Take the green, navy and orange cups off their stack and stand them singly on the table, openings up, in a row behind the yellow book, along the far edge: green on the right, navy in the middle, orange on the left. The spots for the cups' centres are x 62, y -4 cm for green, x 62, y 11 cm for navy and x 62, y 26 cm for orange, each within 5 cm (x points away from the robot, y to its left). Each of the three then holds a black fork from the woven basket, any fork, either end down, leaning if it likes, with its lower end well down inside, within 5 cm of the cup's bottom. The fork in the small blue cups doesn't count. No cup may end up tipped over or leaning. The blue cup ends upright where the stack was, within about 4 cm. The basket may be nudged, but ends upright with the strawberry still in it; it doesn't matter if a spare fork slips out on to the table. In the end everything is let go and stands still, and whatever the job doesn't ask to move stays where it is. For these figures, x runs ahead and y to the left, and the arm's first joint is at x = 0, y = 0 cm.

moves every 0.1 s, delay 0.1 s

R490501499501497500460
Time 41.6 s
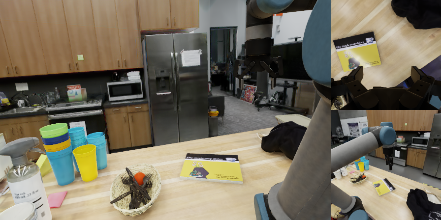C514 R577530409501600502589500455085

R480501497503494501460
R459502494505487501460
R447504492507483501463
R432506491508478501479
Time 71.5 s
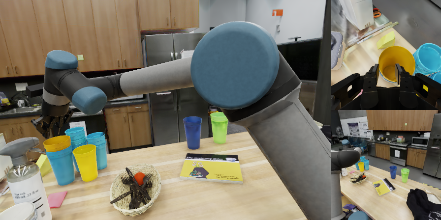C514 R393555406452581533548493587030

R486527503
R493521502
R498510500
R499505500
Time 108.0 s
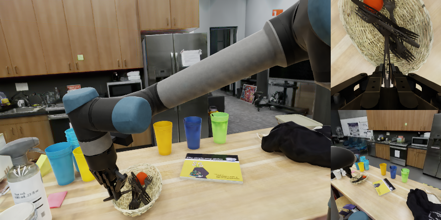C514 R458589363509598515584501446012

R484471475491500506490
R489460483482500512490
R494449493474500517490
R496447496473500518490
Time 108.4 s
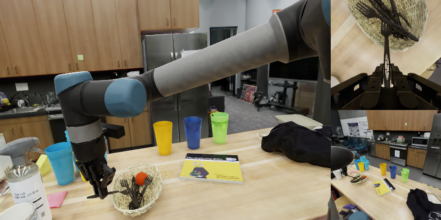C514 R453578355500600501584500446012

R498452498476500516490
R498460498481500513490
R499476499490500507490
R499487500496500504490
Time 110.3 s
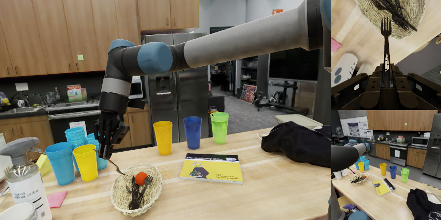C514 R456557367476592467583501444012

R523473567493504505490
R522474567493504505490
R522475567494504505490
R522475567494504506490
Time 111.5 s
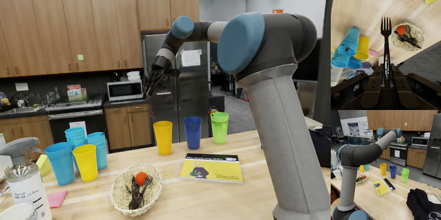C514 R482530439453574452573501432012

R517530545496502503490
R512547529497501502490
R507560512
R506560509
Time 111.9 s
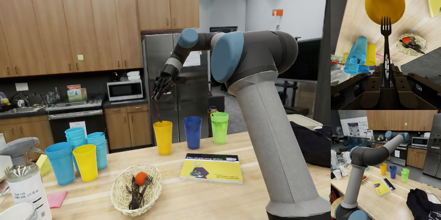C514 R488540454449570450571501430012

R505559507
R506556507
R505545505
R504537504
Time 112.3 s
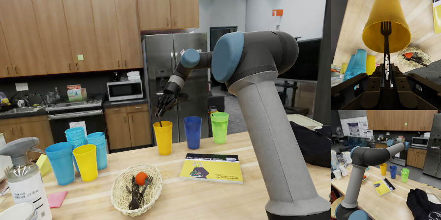C514 R489560457449570450571501430012

R503528503
R503526504
R503517502
R501510501
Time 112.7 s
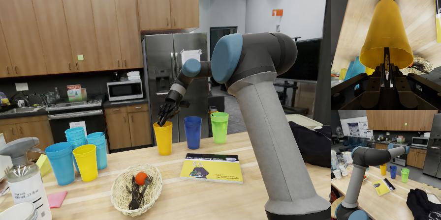C514 R490569458449570450571501430012

R501505500
R500504500
R500504500
R500504500
R500503500
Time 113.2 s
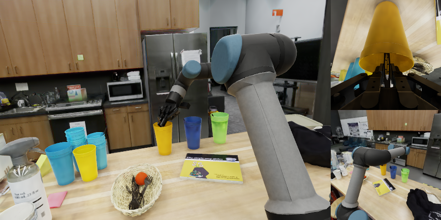C514 R491570458449570449571501430012

hold
hold
hold
hold
R500500500500500500518
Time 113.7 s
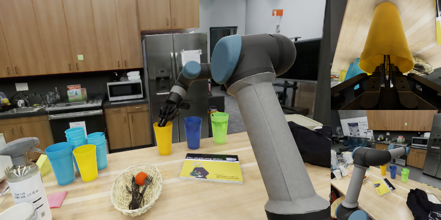C514 R491571458449570449571501430012

R500500500500500500518
R500500500500500500518
R500499500500500500508
R503491502
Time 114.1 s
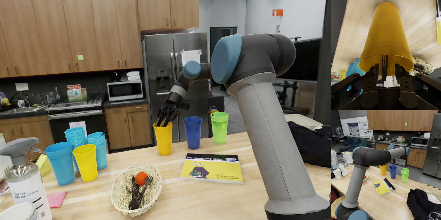C514 R491571458449570449571500430030

R505483504
R509468509
R511459512
R513452515
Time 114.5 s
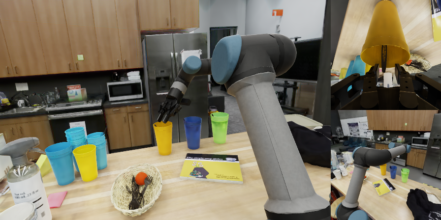C514 R493564460450570449571500430030

R513452515
R511460512
R509468510
R505484506
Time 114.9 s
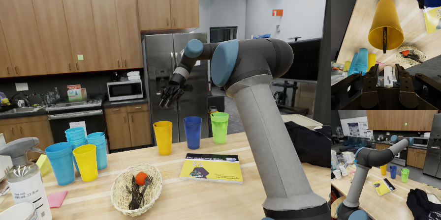C514 R497548464450570449571500430030

R503493504
R502499501
R501499501
R501498501
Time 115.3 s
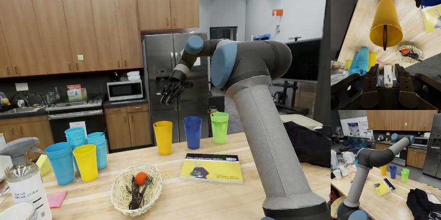C514 R497545465450570449571500430030

R501498501
hold
hold
hold
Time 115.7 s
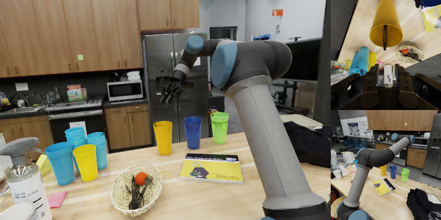C514 R498545465450570449571500430030

hold
hold
hold
hold
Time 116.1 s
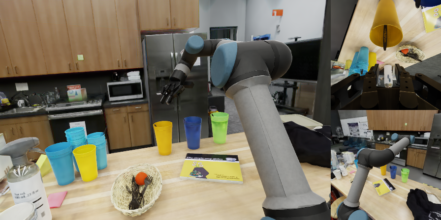C514 R498545465450570449571500430030

hold
hold
hold
hold
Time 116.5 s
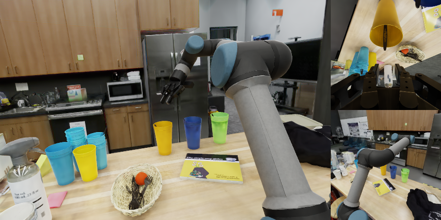C514 R498545465450570449571500430030

done
